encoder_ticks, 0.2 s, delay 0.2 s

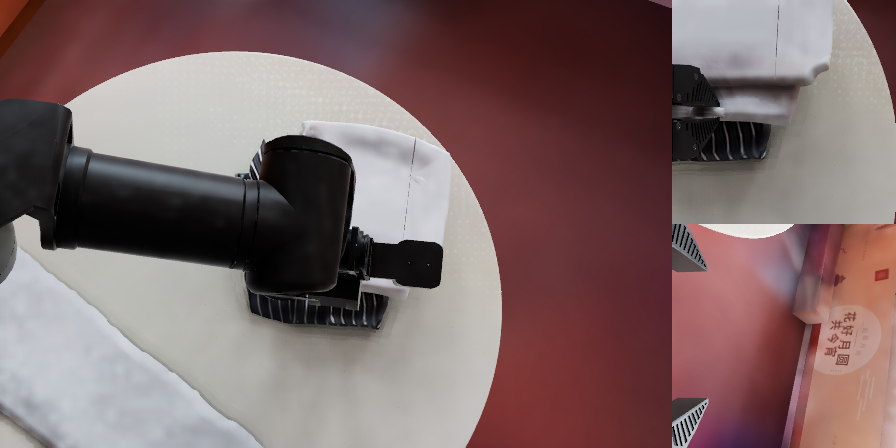R joints 5 -14 -21 -139 12 74 48, 478 -340 176, 77 21 -60, 26 -97 -1, 108. L joints -99 31 -111 -104 75 67 -1, 457 110 83, 23 1 -97, -95 -21 -23, 9. Camera 200 32 957, 35 12 -93, 33 -94 0
2100,1892,1811,468,2181,2894,2598,108,917,2405,780,866,2906,2816,2034,9

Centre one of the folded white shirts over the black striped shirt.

2100,1892,1811,468,2181,2894,2598,108,913,2408,781,860,2911,2820,2032,0
